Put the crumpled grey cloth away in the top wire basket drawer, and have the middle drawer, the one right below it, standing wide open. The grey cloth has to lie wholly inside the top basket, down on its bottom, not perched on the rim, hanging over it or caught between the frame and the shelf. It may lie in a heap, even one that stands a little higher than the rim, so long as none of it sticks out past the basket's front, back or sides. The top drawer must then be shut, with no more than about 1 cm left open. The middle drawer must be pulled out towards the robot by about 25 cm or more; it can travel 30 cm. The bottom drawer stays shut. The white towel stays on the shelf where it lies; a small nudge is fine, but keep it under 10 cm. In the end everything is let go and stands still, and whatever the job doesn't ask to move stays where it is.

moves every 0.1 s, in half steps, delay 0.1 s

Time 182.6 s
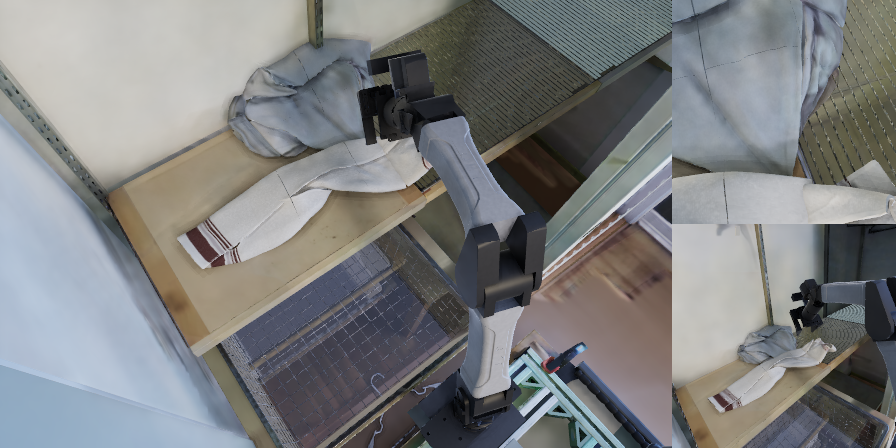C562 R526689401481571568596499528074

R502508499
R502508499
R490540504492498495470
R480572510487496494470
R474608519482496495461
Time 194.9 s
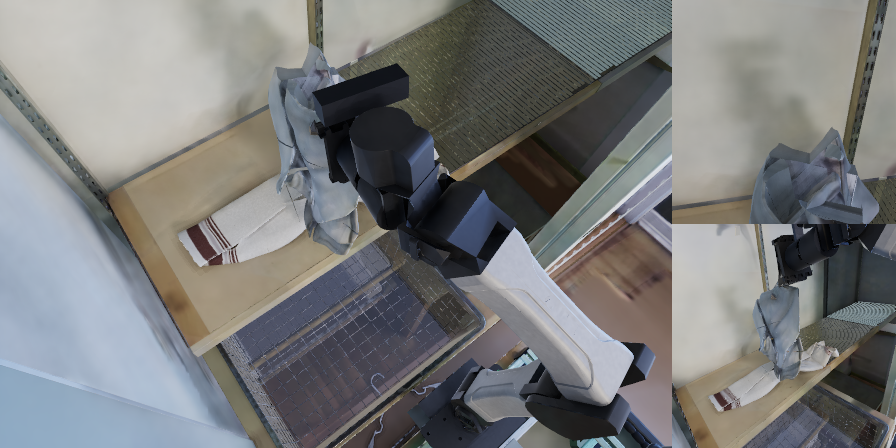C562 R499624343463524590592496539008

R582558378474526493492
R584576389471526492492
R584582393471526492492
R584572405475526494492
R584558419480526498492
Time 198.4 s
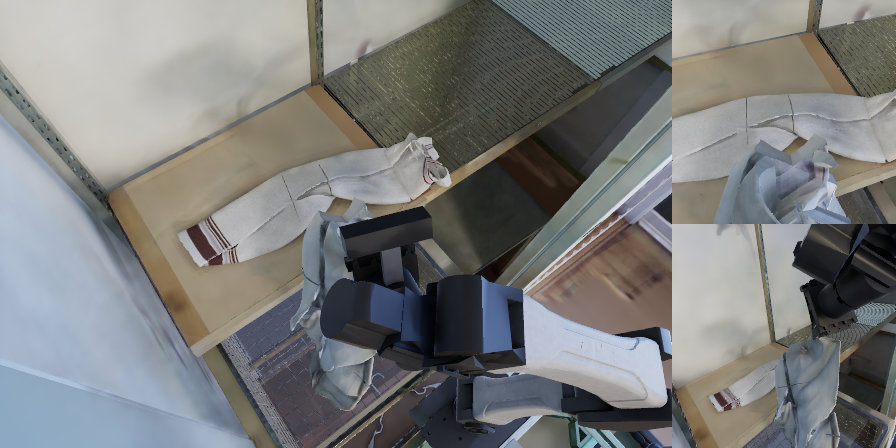C562 R512649310479553582596497527008

hold
hold
hold
hold
hold
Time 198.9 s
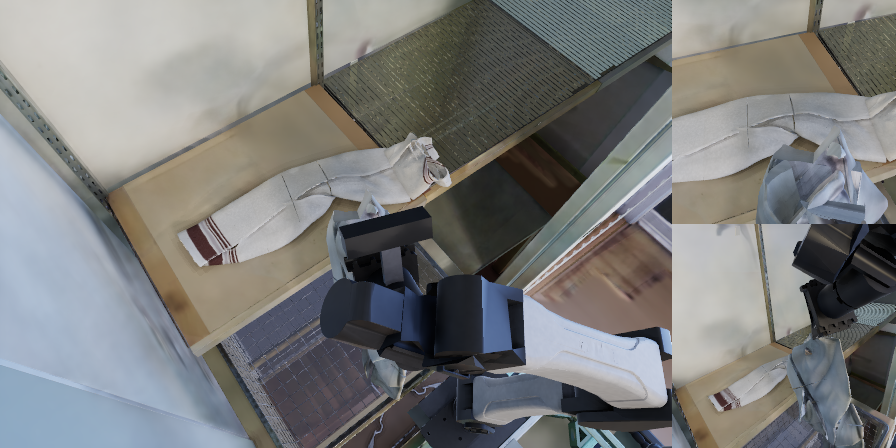C562 R512649310479553582596497527008

hold
hold
hold
hold
hold
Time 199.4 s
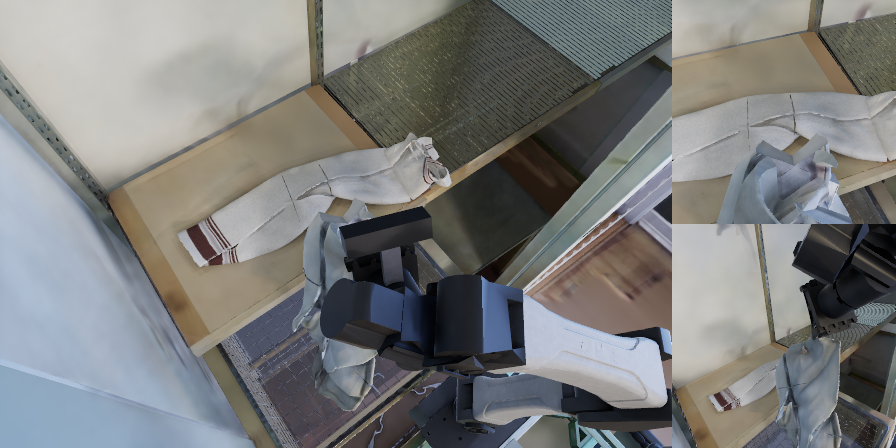C562 R512650310479553582596497527008

hold
hold
hold
hold
hold
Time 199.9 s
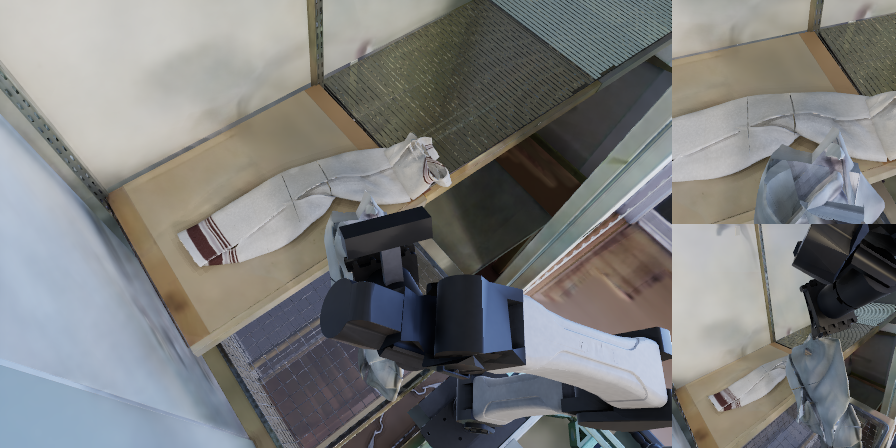C562 R512650310479553582596497527008

hold
hold
hold
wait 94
R500522504500510500492
R499544510503520501492
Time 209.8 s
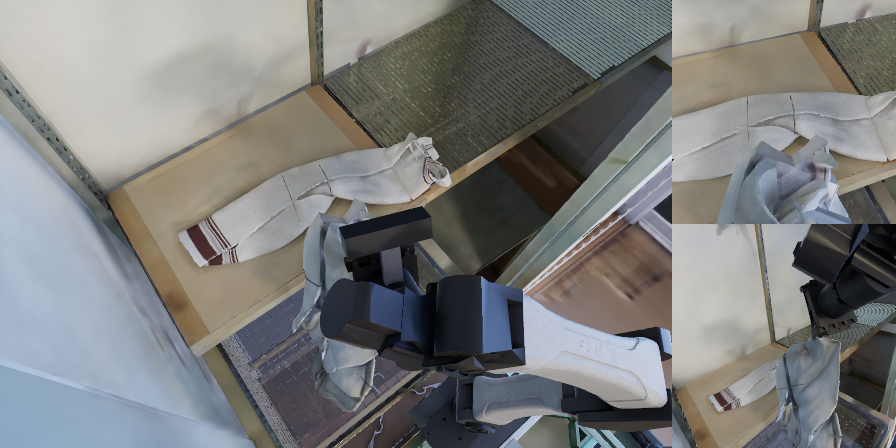C562 R512650310479553582596497527008

R503566512502530499492
R505572511501538502492
R505572511499542506492
R506578510497542502492
R510576508496538500492
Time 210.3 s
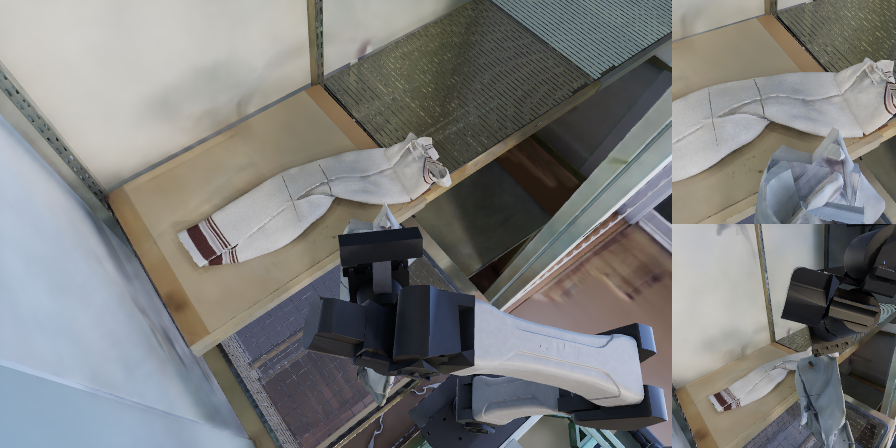C562 R513664312497554584600496506008

R513570509496532500492
R513552509498526501492
R513540509498522501492
R506524506499514498492
R506516506498510497492
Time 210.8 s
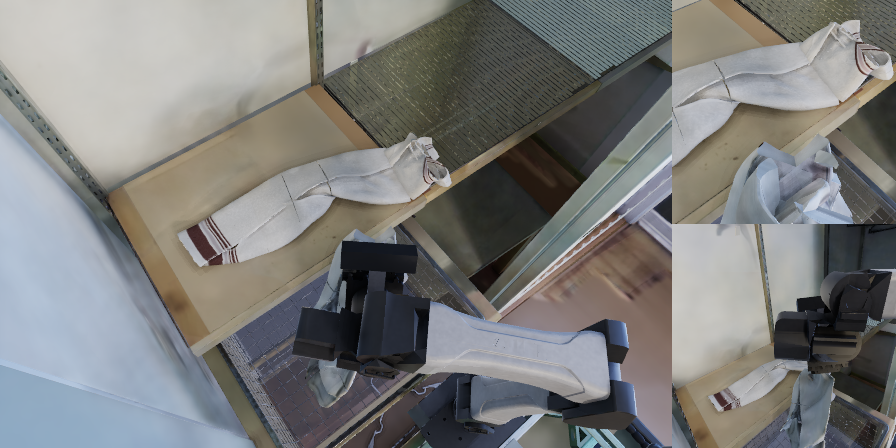C562 R514674312508556583600499491008

R507510503499506494492
R507508503499504494492
R506508501499504494492
R506508501499502494492
R506508501499502494492
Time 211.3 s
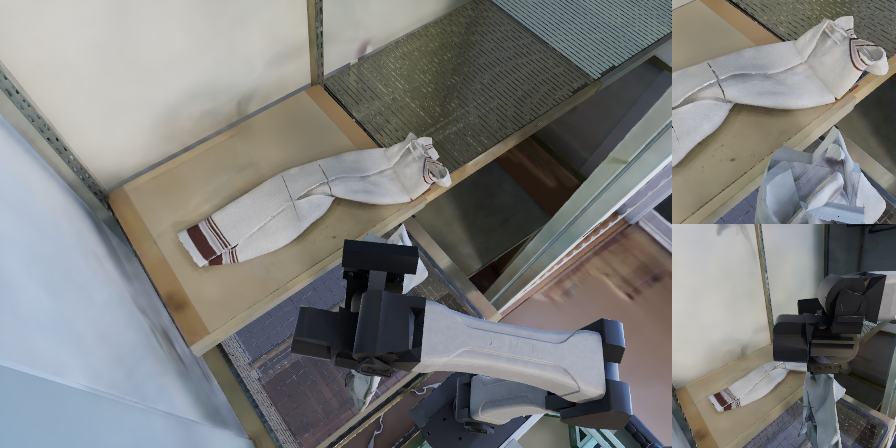C562 R514674313509556582599499489008

R506504501
R504504500
R504502500
hold
hold
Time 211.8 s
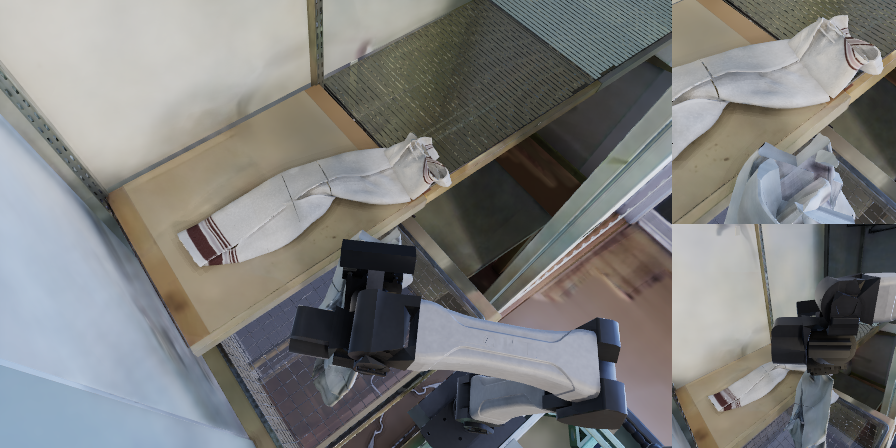C562 R515675313511556582599497489008

hold
hold
hold
hold
hold
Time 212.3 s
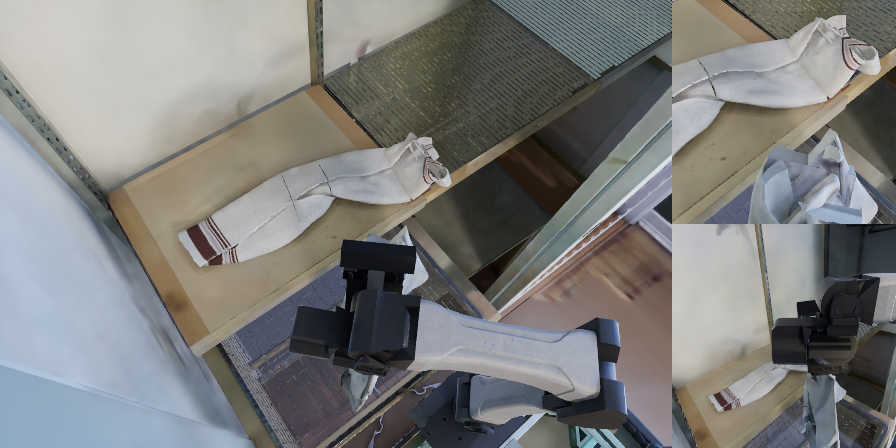C562 R515675313511556582599496489008

hold
hold
hold
hold
hold
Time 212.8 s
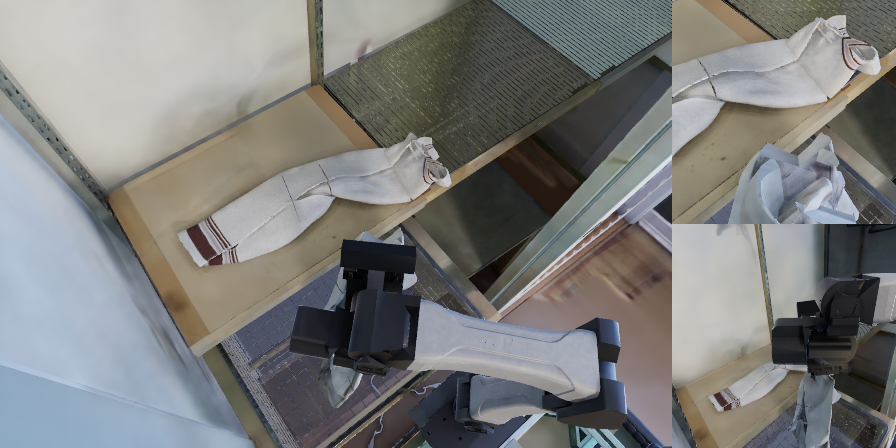C562 R515675313511556582599496489008

hold
hold
hold
hold
hold
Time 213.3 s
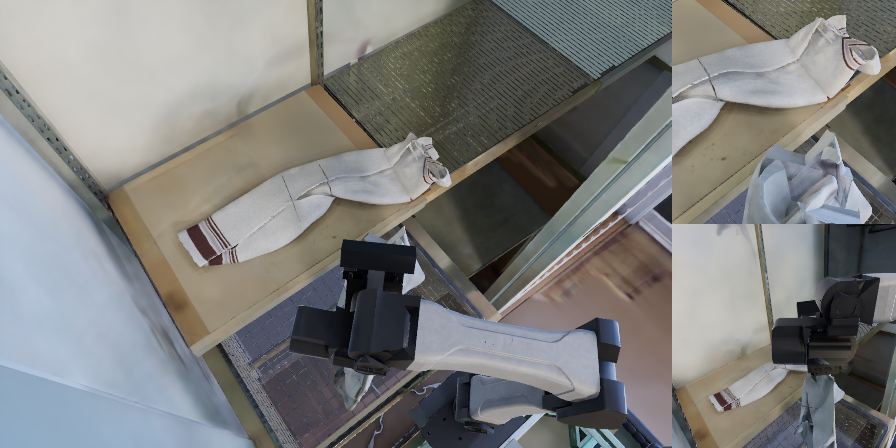C562 R515675313511556582599497489008

hold
hold
hold
hold
hold
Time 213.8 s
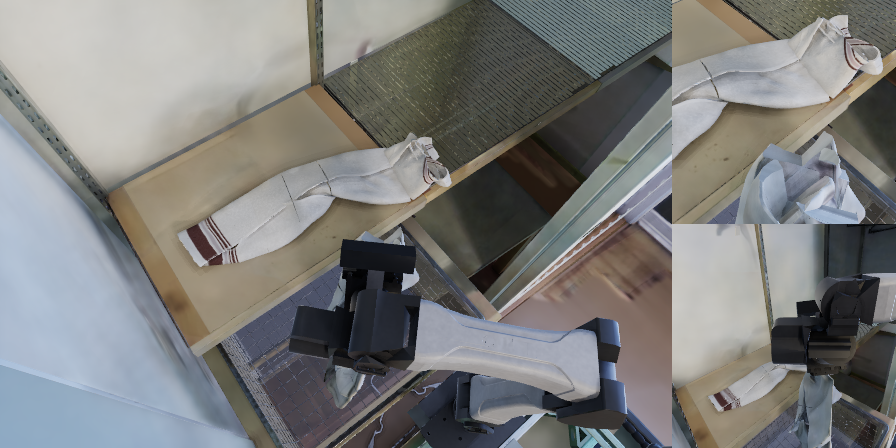C562 R515675313511556582599497489008

hold
hold
hold
hold
hold
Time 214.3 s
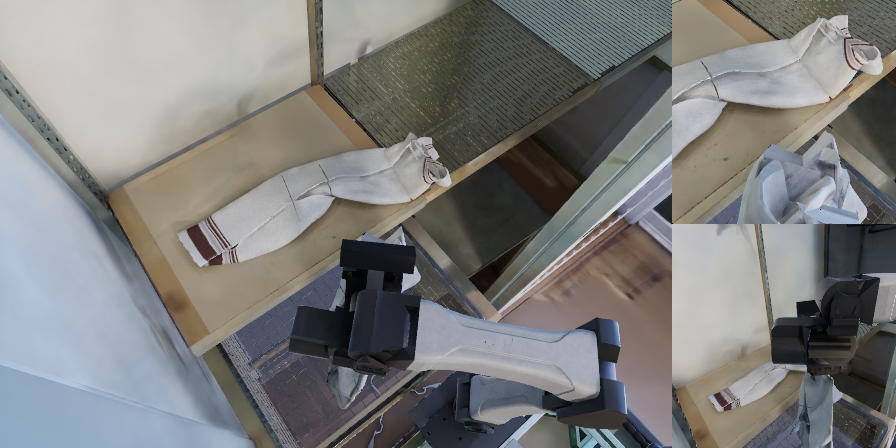C562 R515675313511556582599497489008

hold
hold
hold
hold
hold
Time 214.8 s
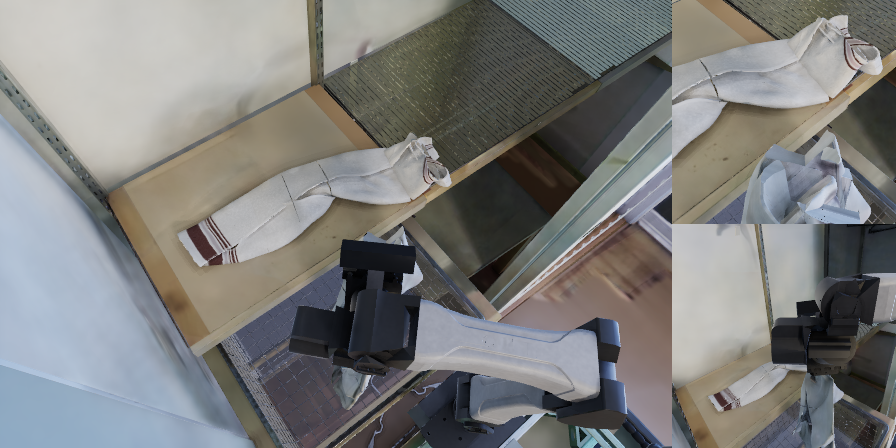C562 R515675313511556582599497489008

hold
hold
hold
hold
hold
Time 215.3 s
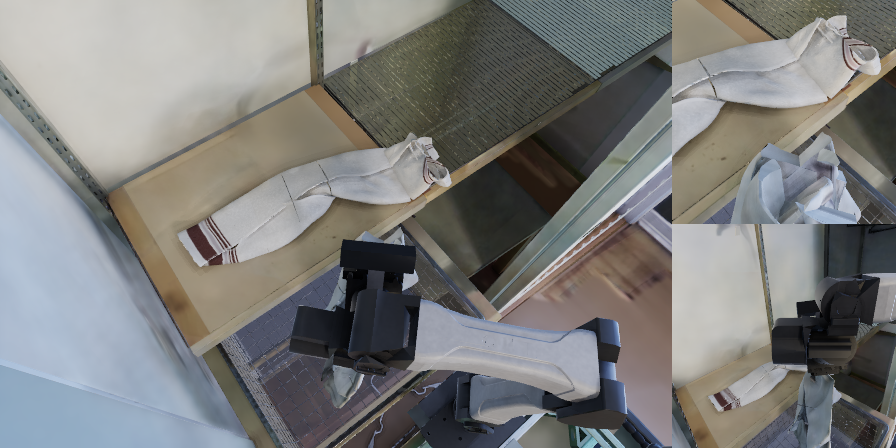C562 R515675313511556582599496489008

hold
hold
hold
hold
hold
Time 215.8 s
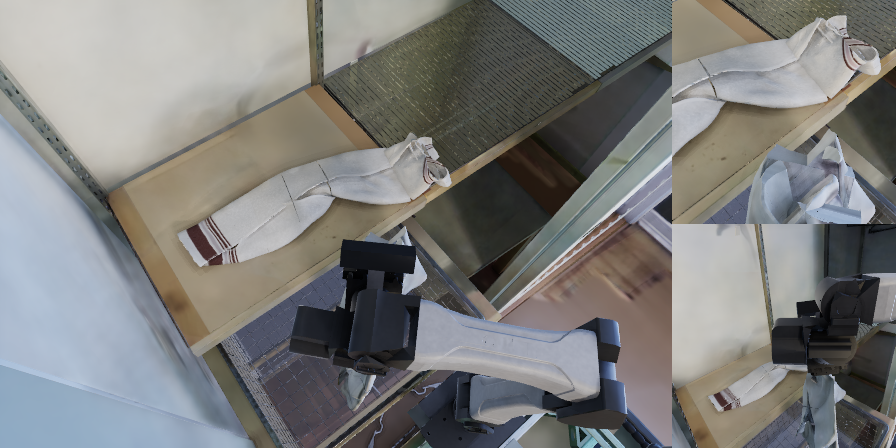C562 R515675313511556582599496489008

hold
hold
hold
hold
hold
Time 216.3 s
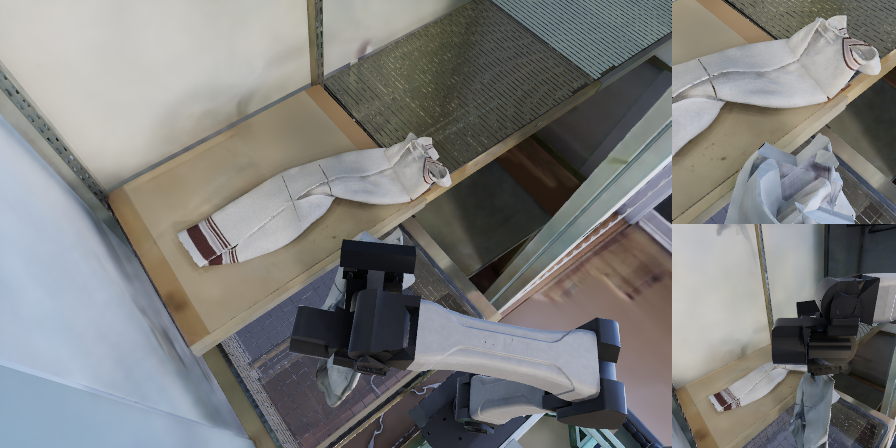C562 R515675313511556582599496489008

hold
hold
hold
hold
hold
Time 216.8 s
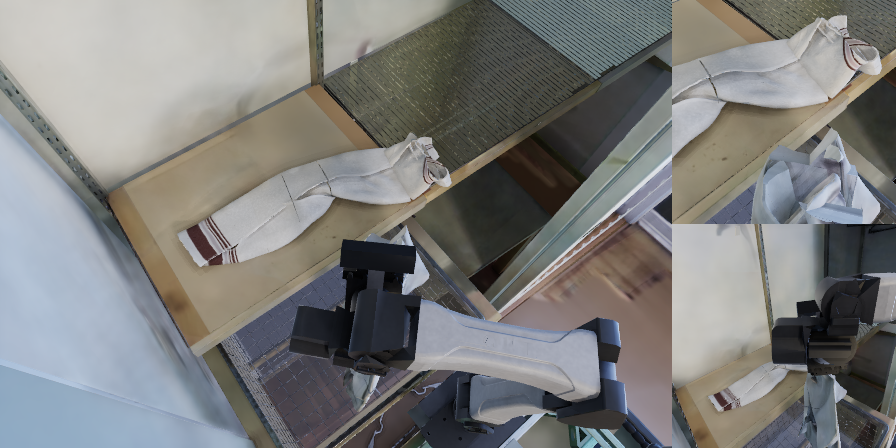C562 R515675313511556582599497489008

hold
hold
hold
hold
hold
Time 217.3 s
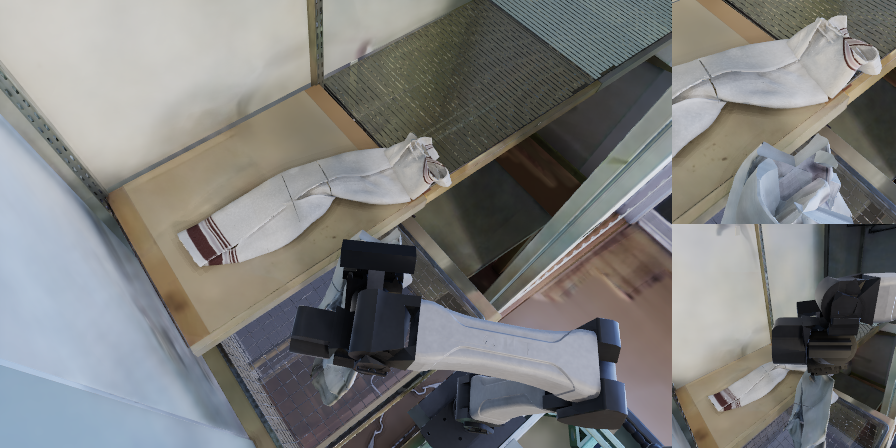C562 R515675313511556582599497489008

hold
hold
hold
hold
hold
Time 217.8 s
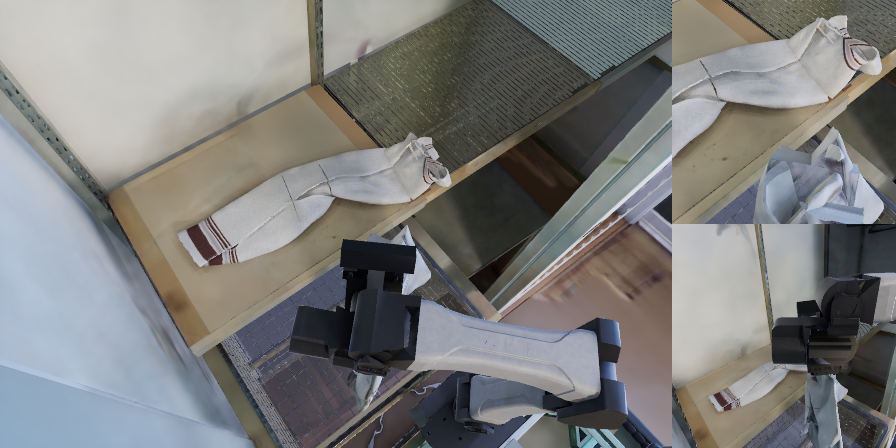C562 R515675313511556582599497489008

hold
hold
R496542498494496499492
R494584494488492500492
R489620493483486499492
R476628492481482503492
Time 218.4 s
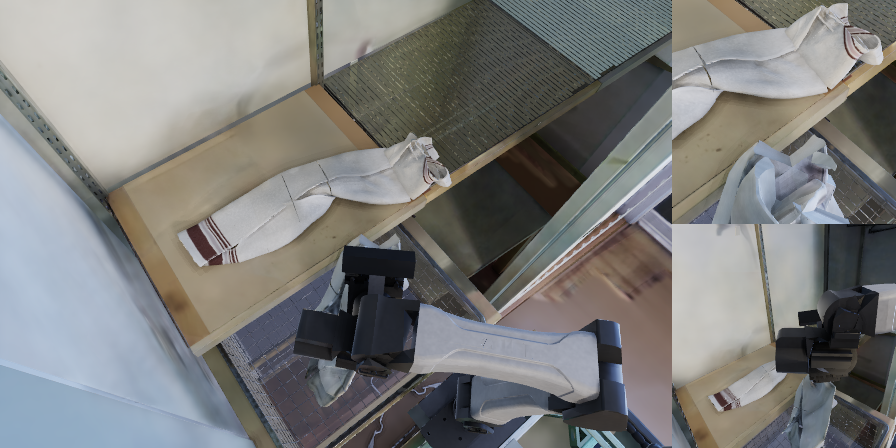C562 R517686312512559580599493490008

R456622494483466503492
R444618497484452501492
R429610504488440496492
R416602513490432492492
R400590525497422483492
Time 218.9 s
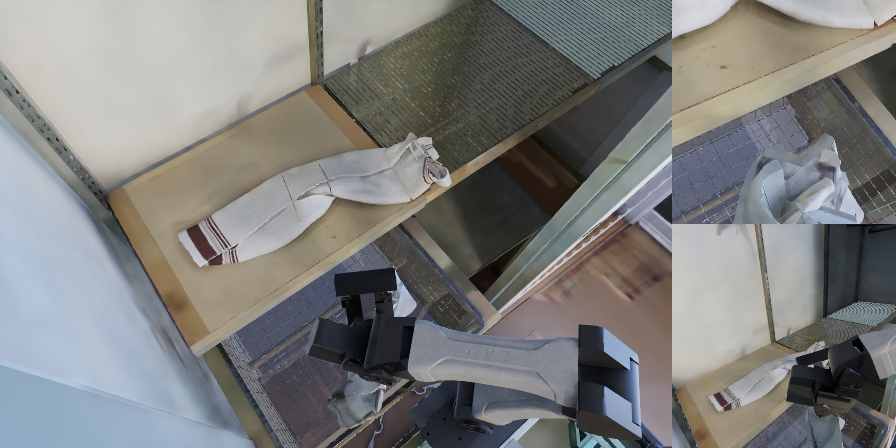C562 R515711312499567574598485515008

R393582536502414473492
R392578539508410467492
R397576536511408465492
R411574520516408462492
R424572507518410458492
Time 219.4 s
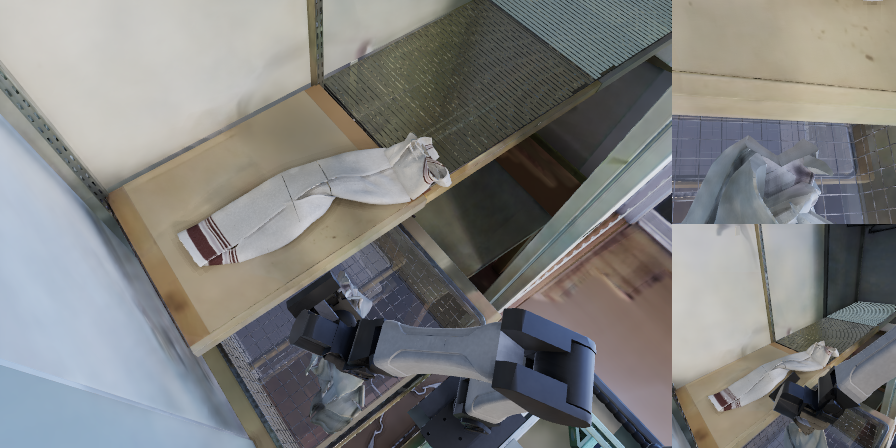C562 R502730317480570569573464558008

R437570490522412456492
R440570476523414455492
R451580460520414452492
R470596448517416444492
R481598443517416444492
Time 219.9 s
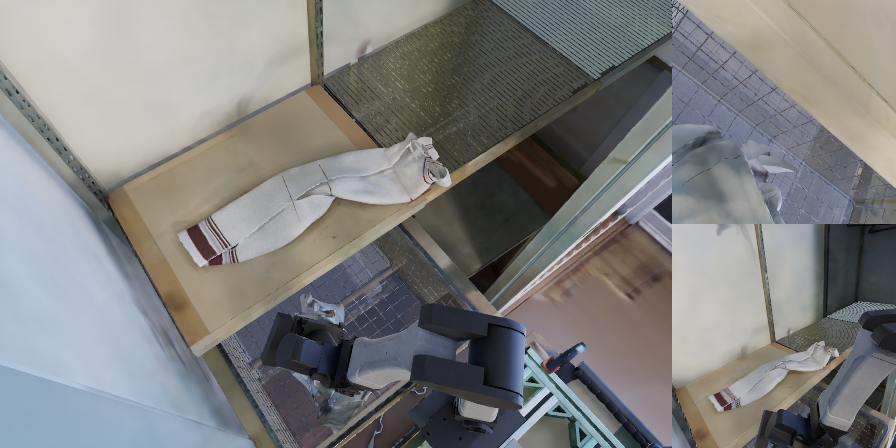C562 R493741316467567566529440575008

R487602435515416445492
R504614424506426442492
R526630417499434434492
R550640421492446432492
R576650426488456425492
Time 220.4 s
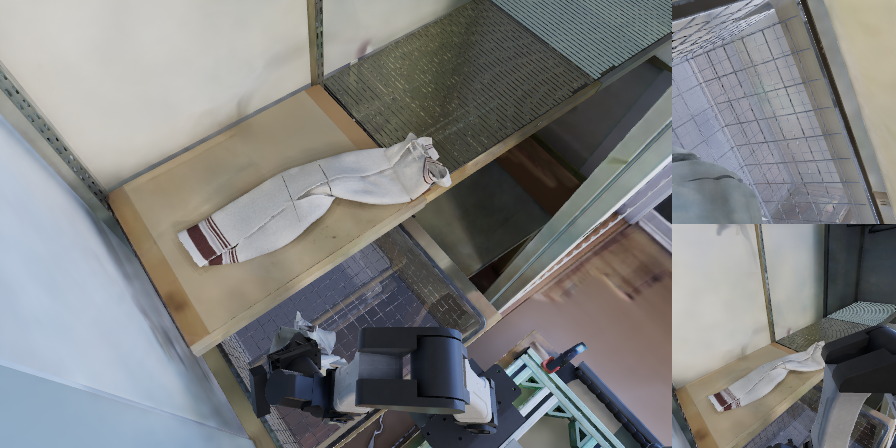C562 R478745310449557564495424564008

R599648436484466422492
R620652443482472419492
R637650454481478417492
R645648461480480416492
R649648463480482416492
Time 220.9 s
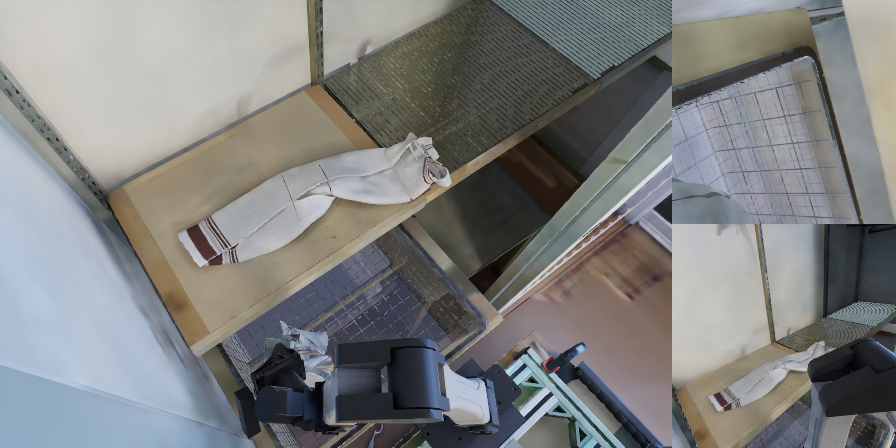C562 R470746305442553561490421560008

R649648463480482416492
R652648464480484416492
R652648464480484416492
R652646464482484415492
R652646464482484415492
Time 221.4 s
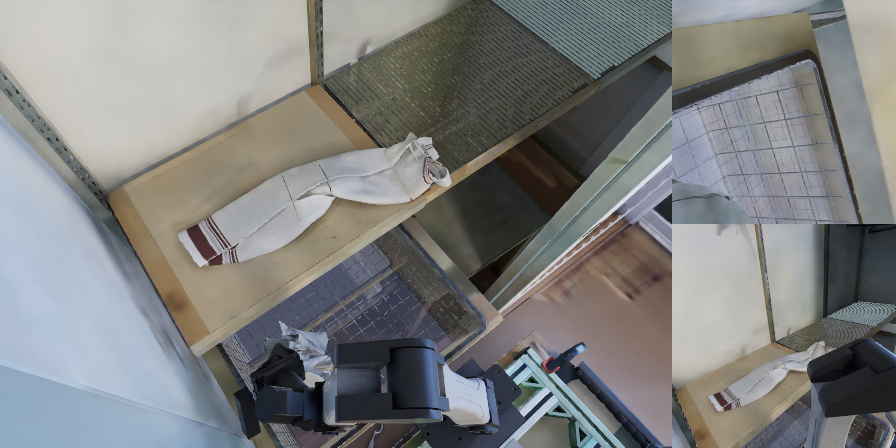C562 R469746305441553561490421560009

R652646464482484415492
R652646464482484415492
R653646465480484416492
R653648465482484415492
R652646464480484416492
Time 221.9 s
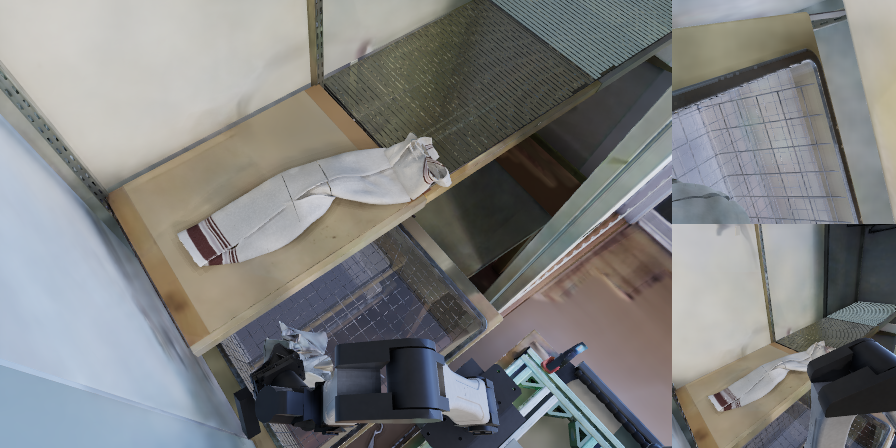C562 R469746305441553561490421560009

R653646465480486416492
R653646465480486416492
R653646465480486416492
R653646465482486415492
R653646465482486415491
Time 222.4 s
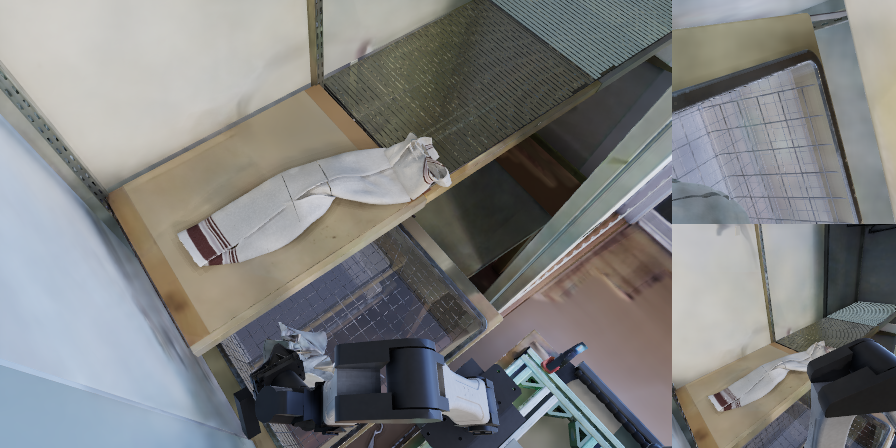C562 R469746305441553561489421560009

R653646465482486415491
R655646464482486415491
R655646464482486415491
R655646464482486415491
R655644464482486415491
R639610474474500432491
R625578485465516449491
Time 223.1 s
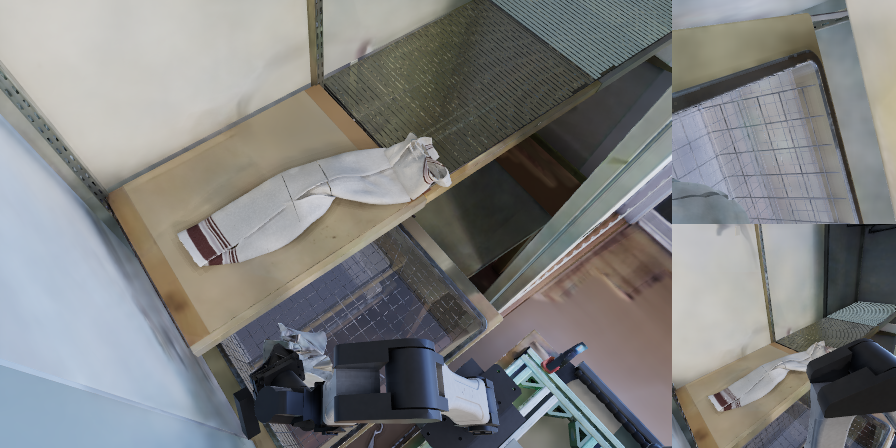C562 R469747305441554561490421560009

R610546495458530467491
R589520503457540484491
R577500510456546502491
R560474517456550520491
R560458531456554535492
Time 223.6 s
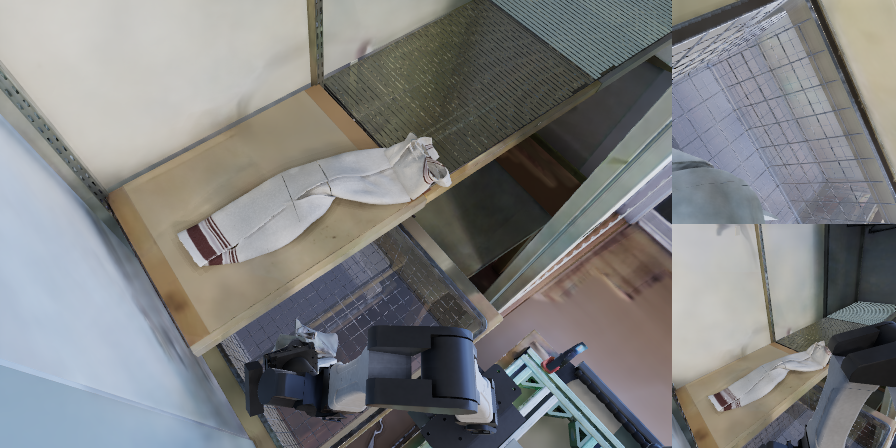C562 R481743309455566560508436576008

R566454541457556544492
R576464542455554545492
R577472539454552548492
R579486535454550548492
R581496534456550546492
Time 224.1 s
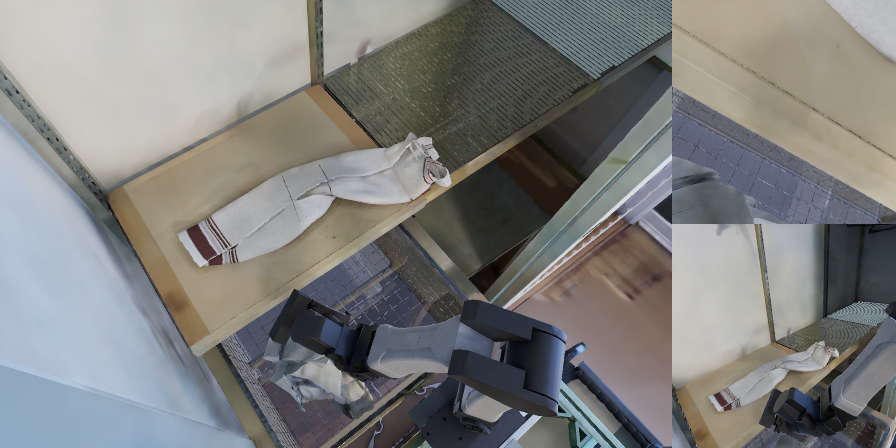C562 R496732322459566563557465574008

R583514531457548544492
R583524526456546542492
R582536517457540541492
R574540513461536539492
R563546503466526533492
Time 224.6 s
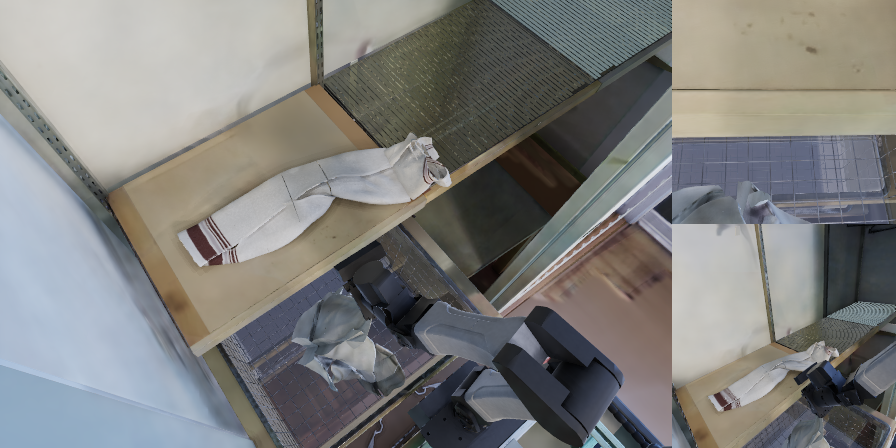C562 R517735331467571563585494552008

R553546502473518529492
R549550502478512525492
R552558503479512523492
R547568496478508518492
R541572493481504514492
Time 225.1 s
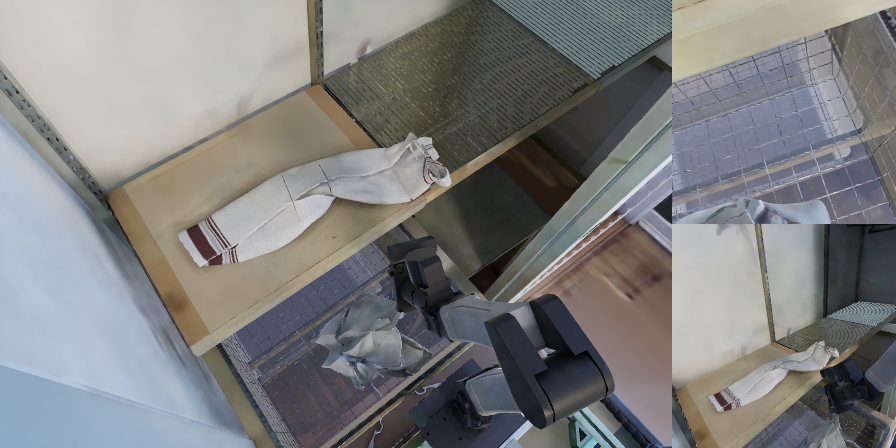C562 R534744336468574559594516530008

R542592469476498503492
R550606452471496492492
R554628428463494483492
R562644407455494477492
R563648390448494474491
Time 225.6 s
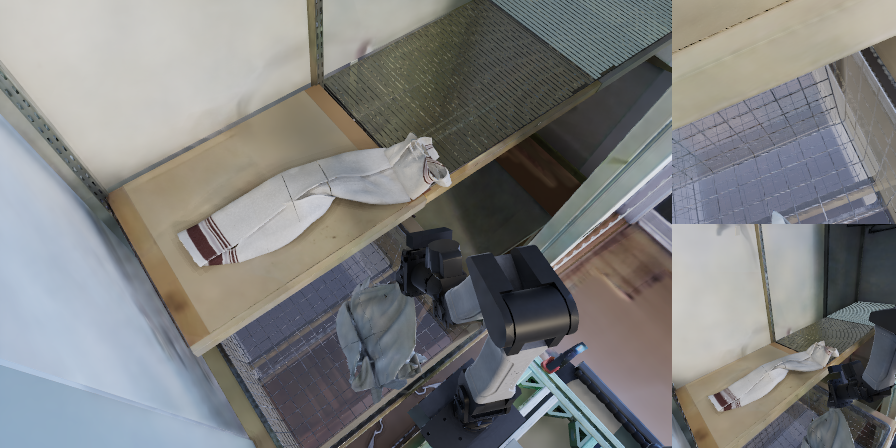C562 R535750347458563565591526533009

R568650379443498470491
R569646362437500467491
R571648349430502464491
R571642338424506462491
R568640330423506463491
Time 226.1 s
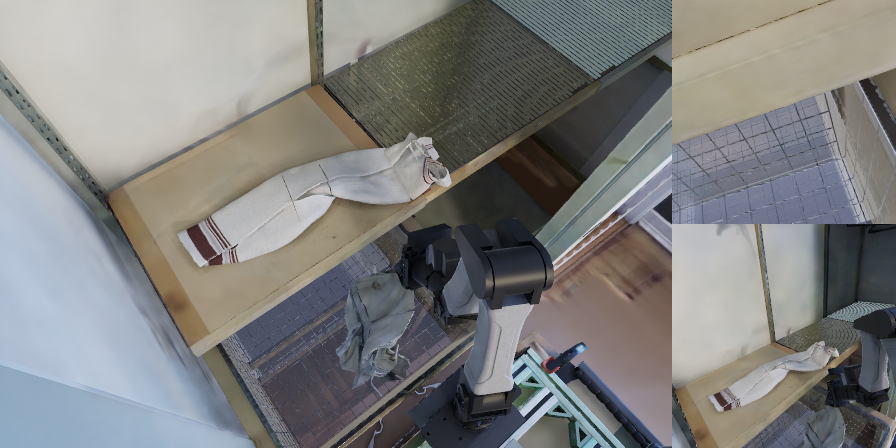C562 R535753353455556570589524538009

R567638324418506464491
R565638322418508464491
R565638322417508465491
R565638322417508465491
R565640322417508465491
R565638322417508465491
R552608342427512475491
R540576364437514483491
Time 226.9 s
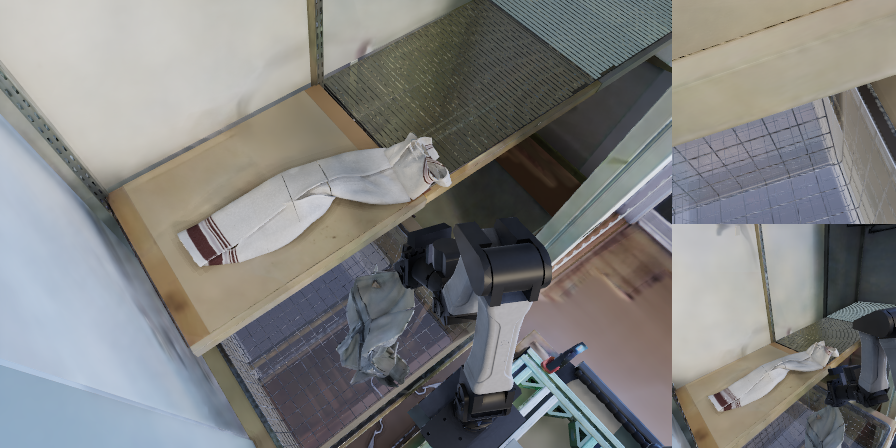C562 R535753354456555570589522539009

R527548384447518491491
R507526410456518502491
R487510437468518509492
R473490465479516516492
R460476485493514519492
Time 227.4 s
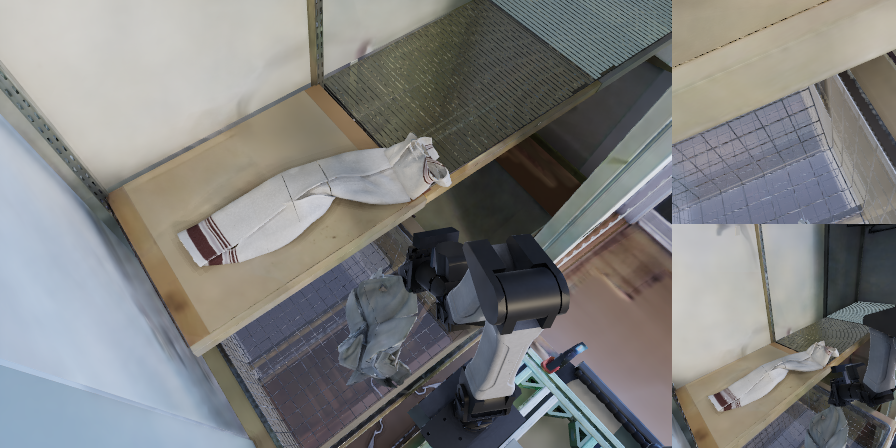C562 R537748349461559571592525529008

R453462504505514523492
R440454521516512525493
R432448535525512529493
R434466541526510526493
R439494538523508521493
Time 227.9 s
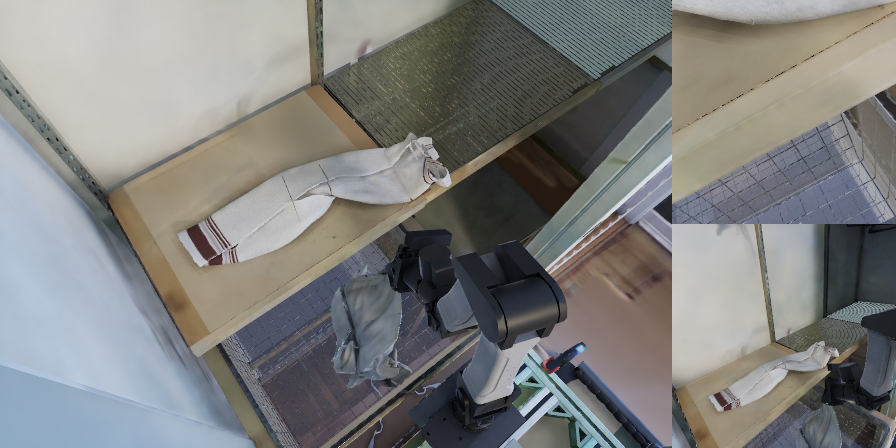C562 R528743350460552576591534524007

R451520531516506514493
R458526531515504512493
R470530528513502509493
R485546514505504504494
R497564499497502499494
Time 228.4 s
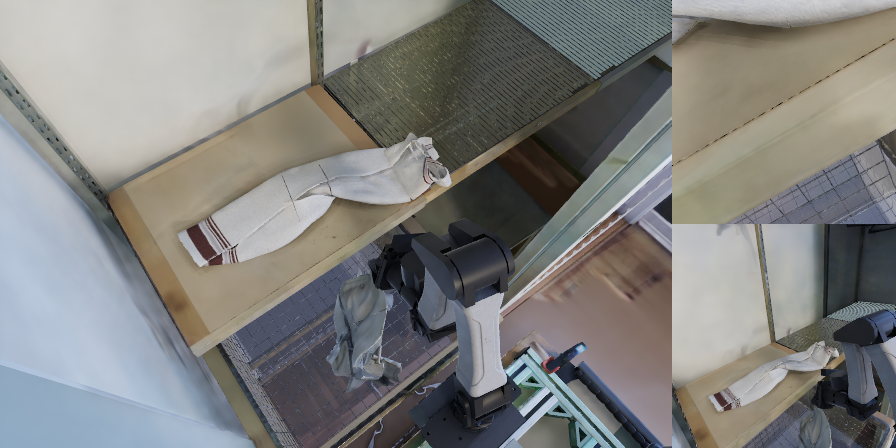C562 R519748355458541581588539526000

R503580486490502495500
R507580474482500490500
R500500500500500500500
R500500500500500500500
R499504498
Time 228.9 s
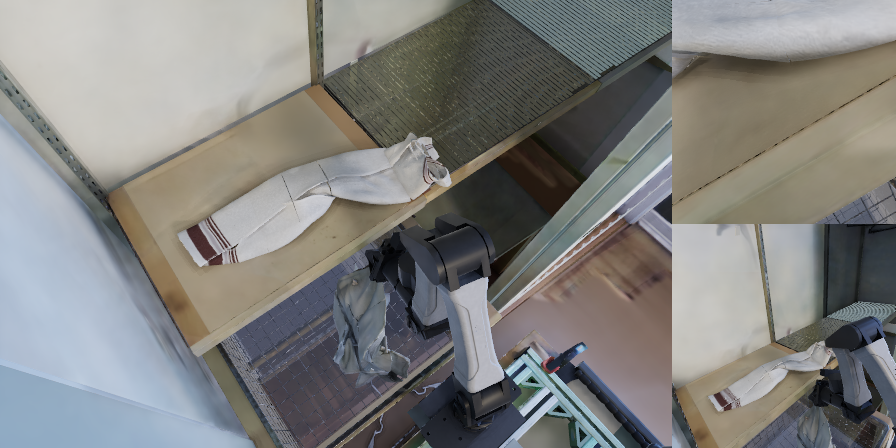C562 R518747360459533585588540527000

R497516495
R499516494
R497516495
R499516494
R499516494
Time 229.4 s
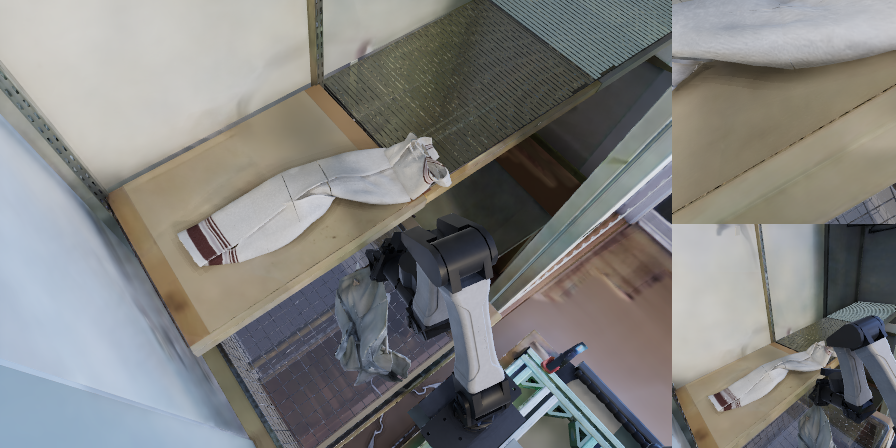C562 R518747360459533585588540527000

R500514493
R500514493
R503514493
R512500478
R524486463
R528458443492496491500
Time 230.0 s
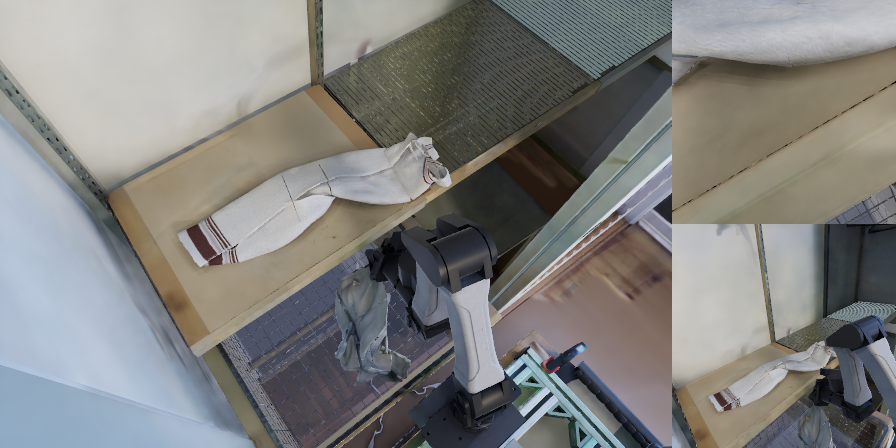C562 R518747359459534584588540527000

R527430434488490484500
R522406437485486476500
R514396439485482472500
R517424411468476461500
R521464383450472451500
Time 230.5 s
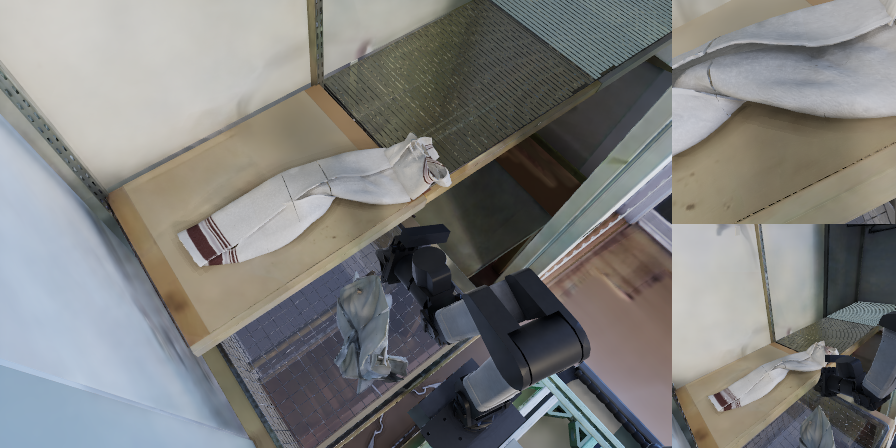C562 R522725351459537583590532530000

R524490357436466439500
R527496337428460430500
R533492323427456425500
R541484321429456424500
R549480323433456424500
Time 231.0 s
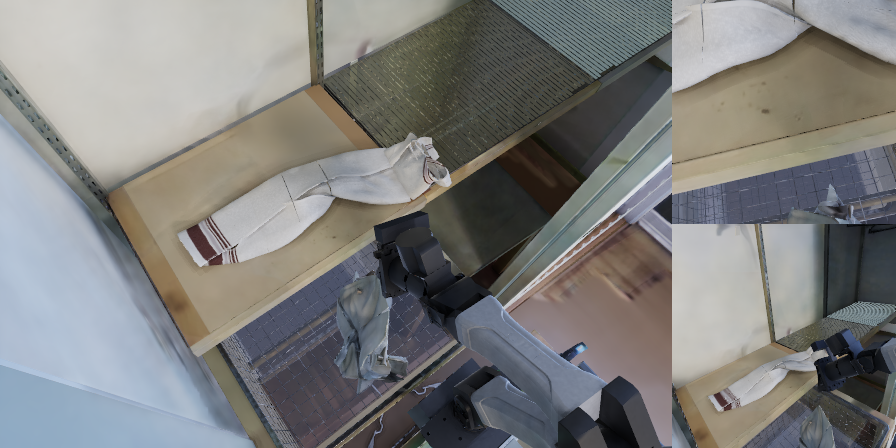C562 R520713330459571558588514545000

R555472328436458424500
R551484378454472446500
R545494429473488465500
R536502468489498483500
R517498489497500492500
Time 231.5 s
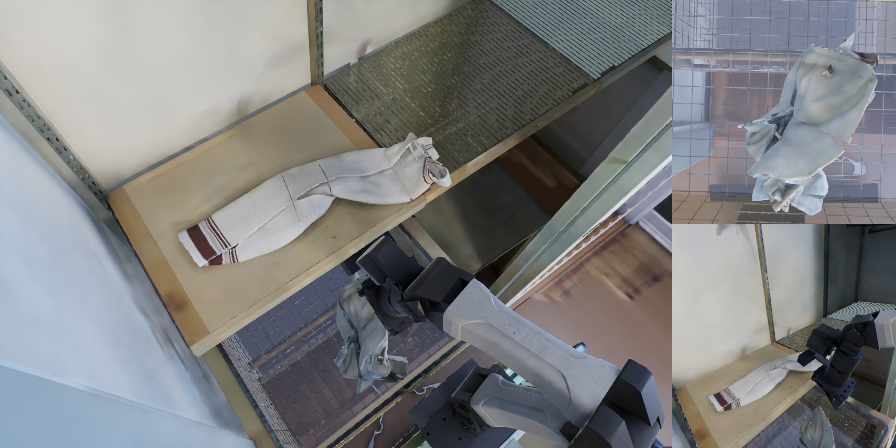C562 R526709306480595524579501562000

R502494503
R495492508505500504500
R492492510506500506500
R491492508506500506500
R491492508506500506500
R491492508504500507500
R491492508504500507500
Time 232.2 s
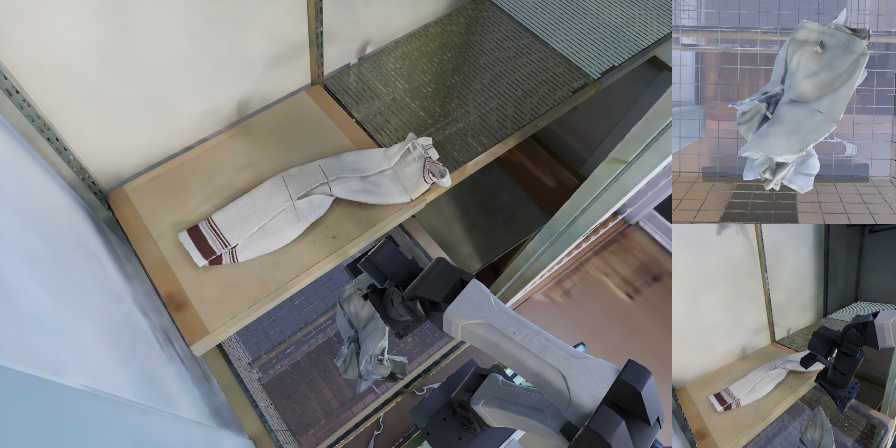C562 R528709305483596523579499561000

R492494505
R495498503
hold
hold
hold
